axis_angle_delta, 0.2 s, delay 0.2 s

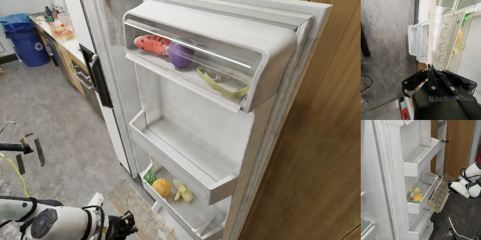R 487 -53 116, 51 -6 -86, 85 13 50, 3. Camera 438 -421 915, 47 60 -65, 77 -64 -3

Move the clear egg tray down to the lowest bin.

position: 1.0 -0.5 -5.6; rotation: 0.52 -0.72 -0.46 1.2; gripper: 0.0
